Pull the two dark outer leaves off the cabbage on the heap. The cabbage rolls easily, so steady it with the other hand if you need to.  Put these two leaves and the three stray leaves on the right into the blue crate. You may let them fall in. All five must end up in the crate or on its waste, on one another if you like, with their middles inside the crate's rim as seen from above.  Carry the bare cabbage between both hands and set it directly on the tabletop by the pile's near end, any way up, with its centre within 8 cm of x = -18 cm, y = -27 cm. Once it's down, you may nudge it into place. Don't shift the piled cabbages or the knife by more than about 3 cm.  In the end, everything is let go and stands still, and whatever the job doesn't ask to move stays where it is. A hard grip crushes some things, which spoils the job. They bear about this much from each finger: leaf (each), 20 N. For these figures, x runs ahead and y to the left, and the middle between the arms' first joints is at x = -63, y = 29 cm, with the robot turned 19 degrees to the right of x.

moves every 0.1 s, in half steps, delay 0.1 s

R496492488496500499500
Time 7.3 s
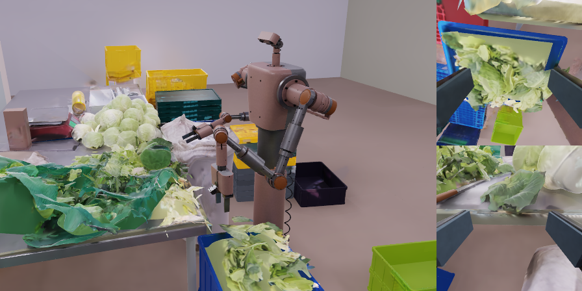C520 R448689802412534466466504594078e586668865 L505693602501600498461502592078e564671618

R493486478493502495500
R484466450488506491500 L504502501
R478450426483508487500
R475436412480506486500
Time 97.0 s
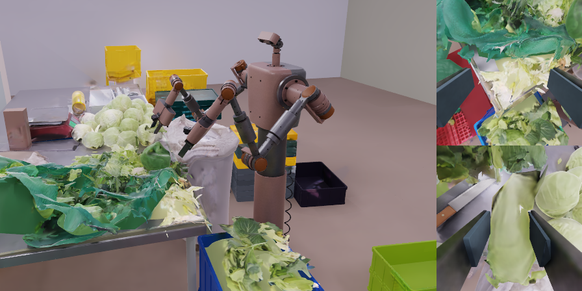C520 R412660759448585506449464578037e478658800 L467633605443581516527500596077e541647609

R542454449471520510500
R541454451469520510500
R539454451468520507500e510494474
R539456451468520507500e504492478
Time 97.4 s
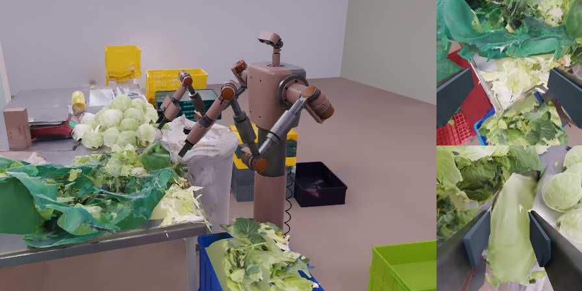C520 R420651748443582495465481592037e483658792 L467633605443581516527500596077e541647609

R539454452469518508500
R539454451470518506500
R539456451467516503500
R539456451466516500500e501486479
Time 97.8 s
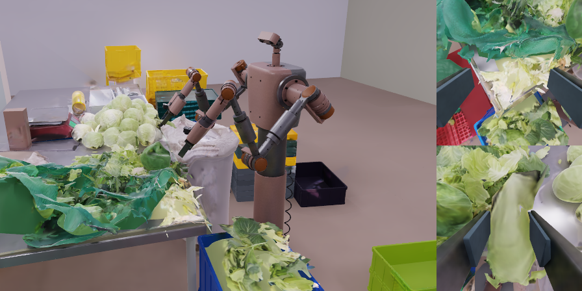C520 R428642739438577485478501598037e486656786 L467633605443581516527500596077e541647609

R539456452467516498500e490482486
R536456456468512499500
R537458456465514496500
R541458453463514495500e507486475
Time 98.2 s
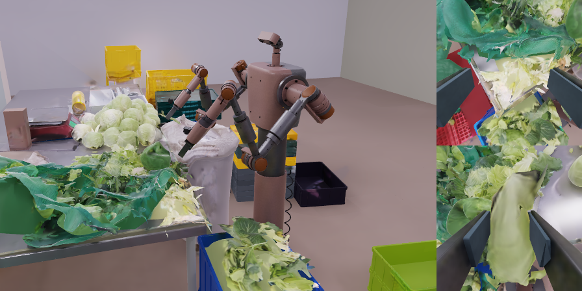C520 R436633730438574474491527596037e488654781 L467633605443581516527500596077e541647609

R538458454465512496500e497484484
R532458459469512497500
R524470470478510496500
R519480477486504497500e487490501
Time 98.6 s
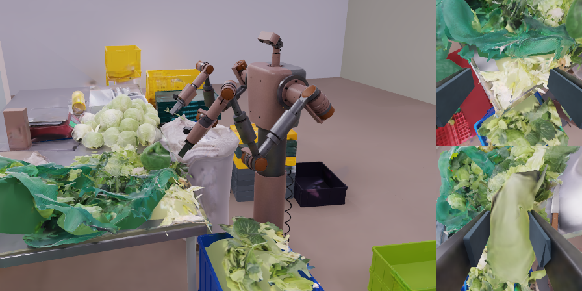C520 R443626721438569463500548588037e489652777 L467633605443581516527500596077e541647609

R508492490494502500500e479492509
hold
hold
hold
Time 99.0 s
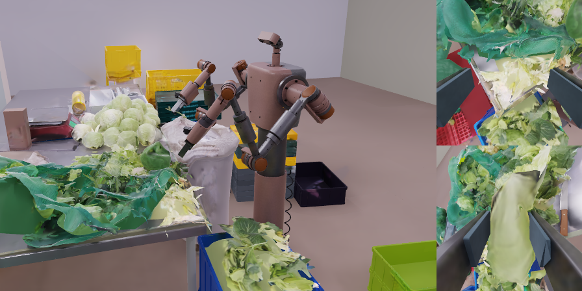C520 R443624720437567461501551586037e488651776 L467633605443581516527500596077e541647609

hold
R507504488493502495506
R512508473488504491500
R521518454480506486500e512512502
R528522442472508483500e509516510
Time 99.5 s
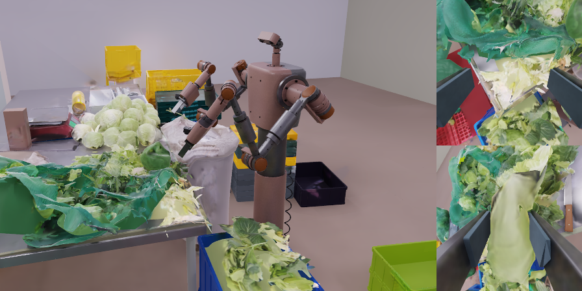C520 R446626715440567457508559581037e490652776 L467633605443581516527500596077e541647609

R518516462484502490500
R518516462484502490500
R524520445474506484500e514518507
R518518462483504487500e494510515
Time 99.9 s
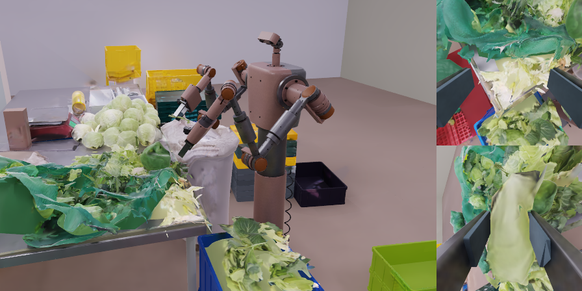C520 R450629705444565448518570569037e493655777 L467633605443581516527500596077e541647609

R518518462485504488500
R523522449476508485500
R518516464483504489500e501512513
R520518463483504487500e496512516
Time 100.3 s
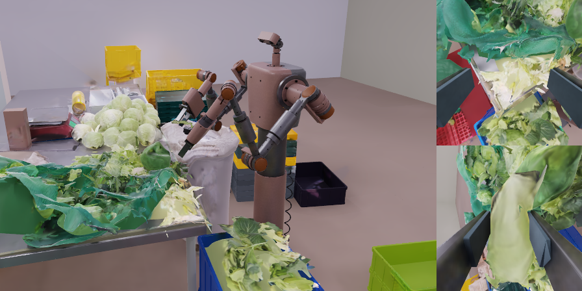C520 R455633696449563442526576559037e496659778 L467633605443581516527500596077e541647609

R521520448476508485500
R518516464484504490500
R522520463485502488500e501512513
R524522447476506483500e505516517
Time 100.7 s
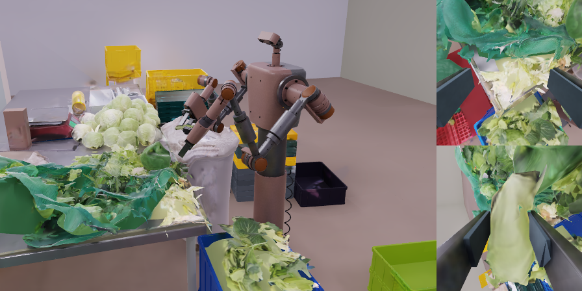C520 R458635688451558435537581546037e499662780 L467633605443581516527500596077e541647609

R518520464487502489500
R519524465486502486500
R527526450480506480500e511514510
R521524465487504484500e485504518
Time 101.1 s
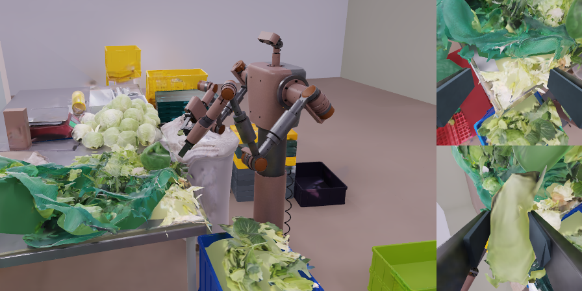C520 R463640679456555429549581532037e501665782 L467633605443581516527500596077e541647609

R524524464488500487500
R525530454482504479500
R521526465487502483500e497506509
R524528464488500481500e484502513
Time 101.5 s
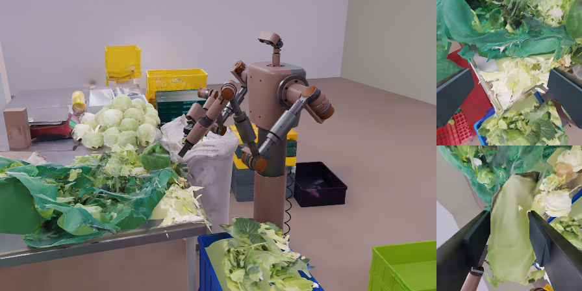C520 R468645671462553424559577524037e503667783 L467633605443581516527500596077e541647609

R527534455487500478500
R521530467490502481500
R526530465488502481500e498504510
R532536454484502475500e493506512
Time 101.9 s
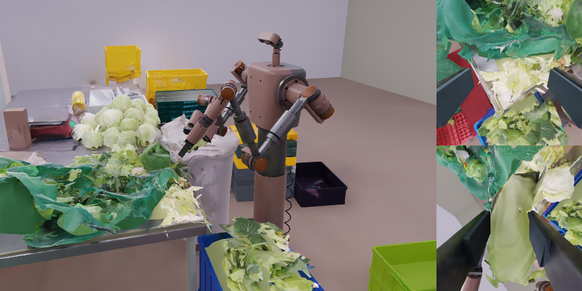C520 R472650664468550419570570515037e504668785 L467633605443581516527500596077e541647609

R524530464491500484500
R523532466490500481500
R529536455484500475500e506506507
R523530466489502479500e486500510
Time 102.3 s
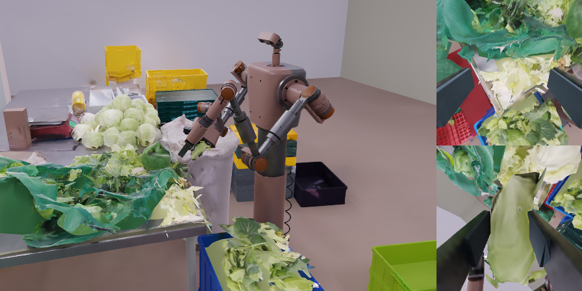C520 R478657655475546415581559508037e505670786 L467633605443581516527500596077e541647609

R526530465490500481500
R530536458487500478500
R525534467490502481500e501504503
R532536471492500482500e498504506
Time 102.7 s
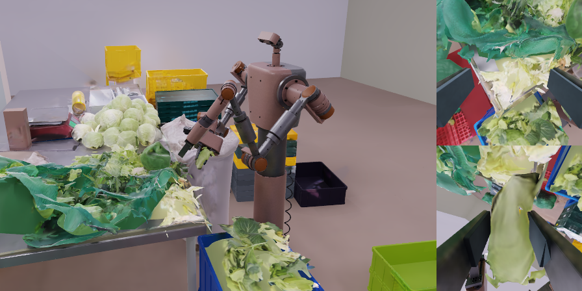C520 R483664648481543412588547503037e507671787 L467633605443581516527500596077e541647609

R539544470490498481500
R532542476492500480500
R535546481494500481500
R543548482494500483500
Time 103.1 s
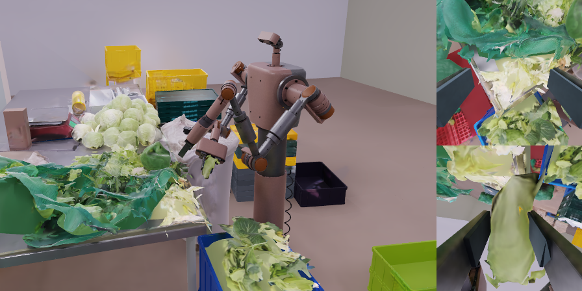C520 R489670643486538409593536501037e511673788 L467633605443581516527500596077e541647609

R544554484494500483500
R547554488494500481500e523512508
R549554488496498482500e521510508
R549556488497498484500
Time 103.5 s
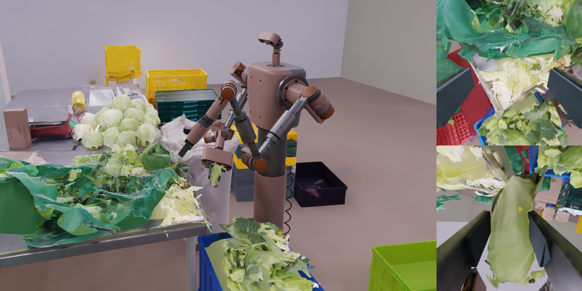C520 R498681640491536407597524500037e516675789 L467633605443581516527500596077e541647609

R530538494498500489500
R528532493497498490500
R528532493497498490500
R528534493498500489500
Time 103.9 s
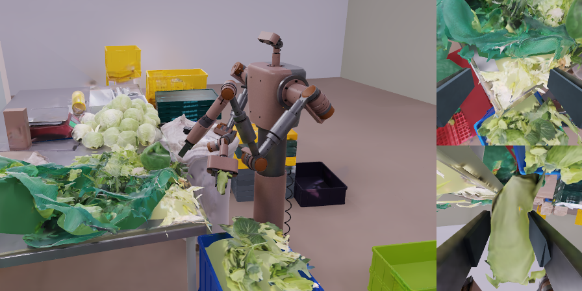C520 R504688638495534406599516500037e519677789 L467633605443581516527500596077e541647609

R524528494499500491500
R518522496498500493500
R516518497
R513516499500498496500
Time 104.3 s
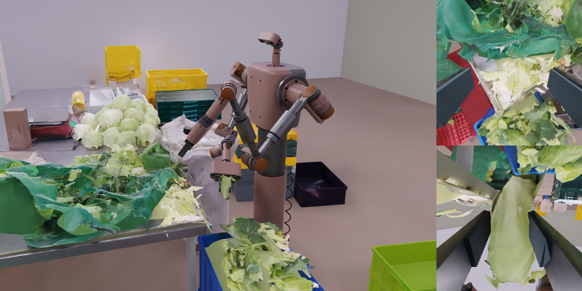C520 R509693637496533406599511500037e521677790 L467633605443581516527500596077e541647609

R511512498
R510512497499500497500
R508510496499500497500
R509512499500500496500
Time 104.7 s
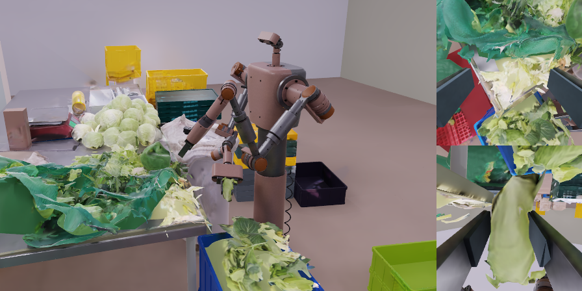C520 R511695637498533406600508501037e521677790 L467633605443581516527500596077e541647609

R507508498
R504504500
hold
hold
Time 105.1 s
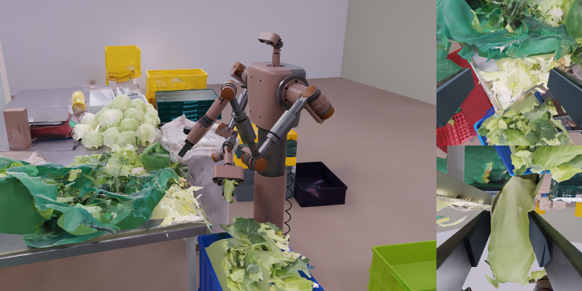C520 R512696637498533406600507500037e521677790 L467633605443581516527500596077e542648608

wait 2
L509510510502502494500e503504499
L535542532508504484500e517516494
L570580560512508468500e536532490
L605606575512510455500e550542486
L631616578511512447500e557546485
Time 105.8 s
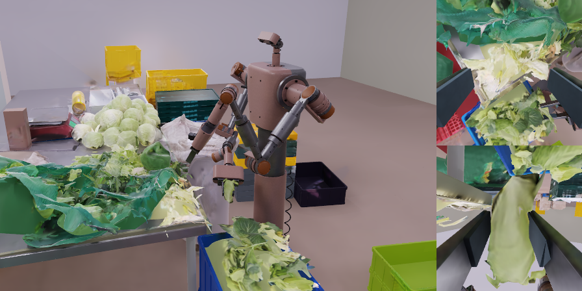C520 R512696637498533406600507500037e521677790 L480647616462589524529487595077e547652607

L648610572508514443500e561546486
L646594556503514446500e558540487
L624570539501512458500e548532490
L580542521499508474500e532520495
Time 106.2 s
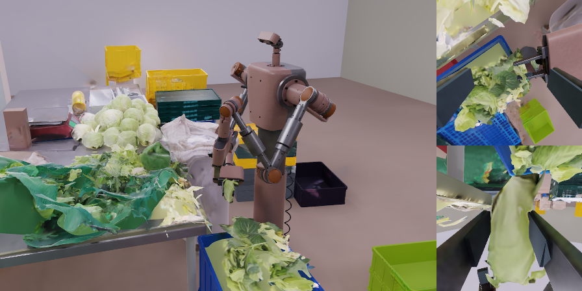C520 R512696637498533406600507500037e521677790 L508667628499596529528472592077e556659605

L533516508500504489500e514508497
L508504503
hold
hold
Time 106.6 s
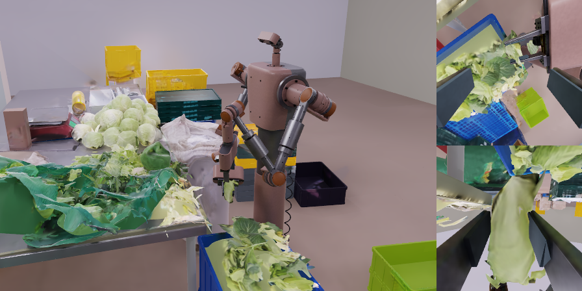C520 R512696637498533406600507500037e521677790 L512669629504596529528471591077e560662604

hold
L501510503
L502522507
L502524507
L502522505e518506492
L500520504e517504489
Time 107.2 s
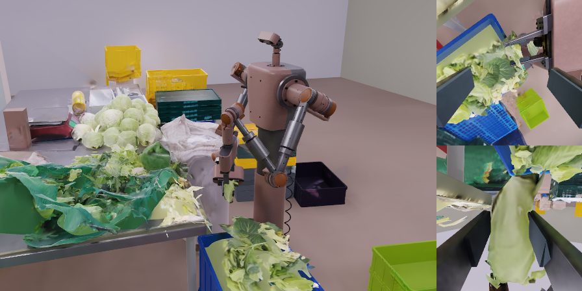C520 R512696637498533406600507500037e521677790 L512673631504596529528471591077e562663604

L502520505
L502518505
L500514504
L500514504
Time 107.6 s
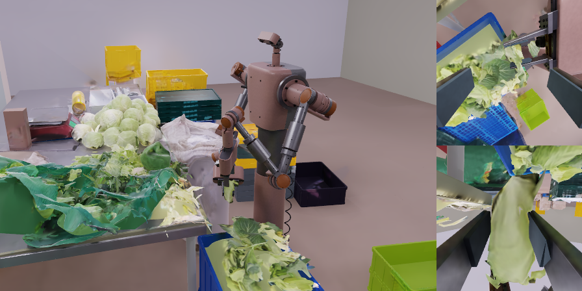C520 R512696637498533406600507500037e521677790 L512676632504596529528471591077e565664604

L501512503
L501512503
L501510503
L501510503
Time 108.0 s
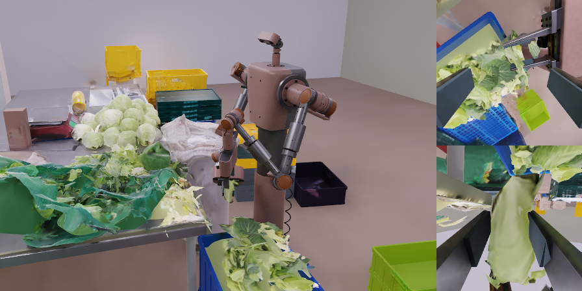C520 R512696637498533406600507500037e521677790 L513679632504596529528471591077e566665604

L501508503
L501508503
L499506502
L499506502
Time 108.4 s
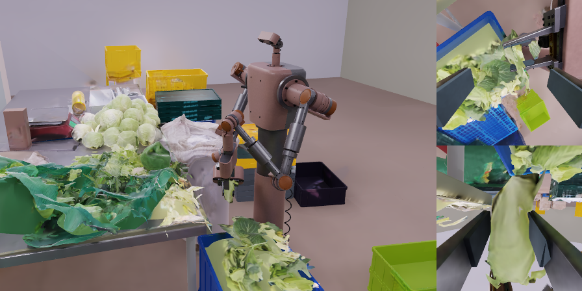C520 R512696637498533406600507500037e521677790 L513680633504596529528471591077e567666604

L501506503
L501506503
L499506502
L500506500
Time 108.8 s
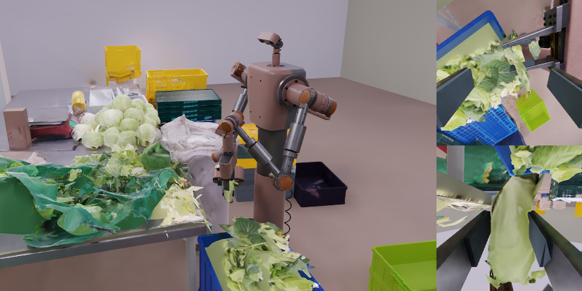C520 R512696637498533406600507500037e521677790 L513681633504596529528471591077e568667604

L500504500
L501504503
L501506503
L499506502
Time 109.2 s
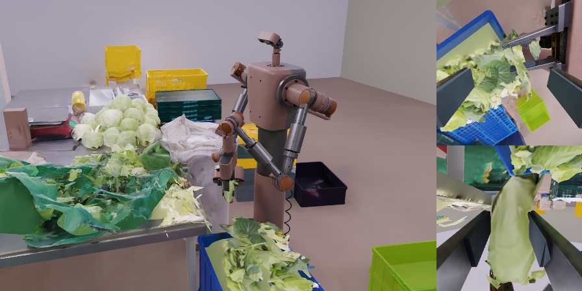C520 R512696637498533406600507500037e521677790 L513682633504596529528471591077e568667605

L500504500
L500504500
L499504502e498506510
L500502500500500500495e498506510
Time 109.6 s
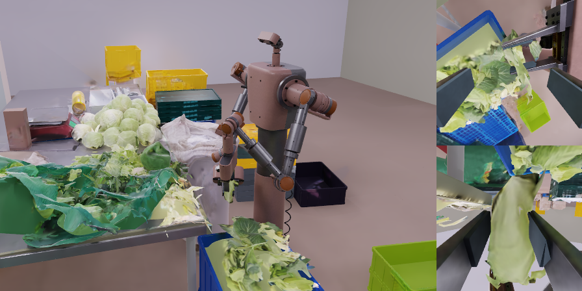C520 R512696637498533406600507500037e521677790 L513683633504596529529471591077e569667605

L501500503500500500495
L500500500500500500495
L500500500500500500495
L500500500500500500495
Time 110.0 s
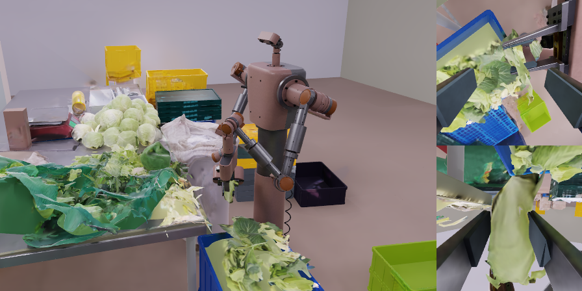C520 R512696637498533406600507500037e521677790 L513683633504596529529471591070e569668606

L500500500500500500495
L500500500500500500495
L500500500500500500495
L500500500500500500495
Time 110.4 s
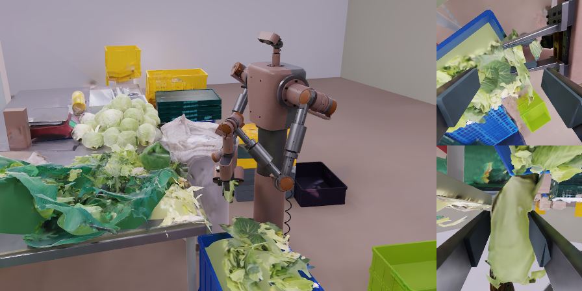C520 R512696637498533406600507500037e521677790 L513683633504596529529471591063e569668606

L500500500500500500495
L500500500500500500495
L500500500500500500495
L500500500500500500495
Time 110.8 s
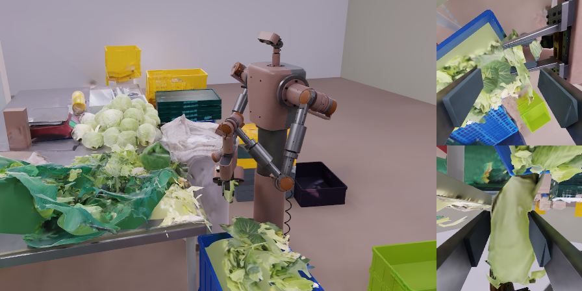C520 R512696637498533406600507500037e521677790 L513683633504596529529471591056e569668606

L500500500500500500495
L500500500500500500495
L500500500500500500495
L500500500500500500495
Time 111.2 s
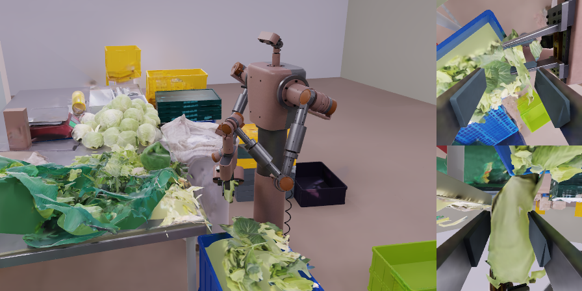C520 R512696637498533406600507500037e521677790 L513683633504596529529471591049e569668606

L500500500500500500495
L500500500500500500495
L500500500500500500495
L500500500500500500495
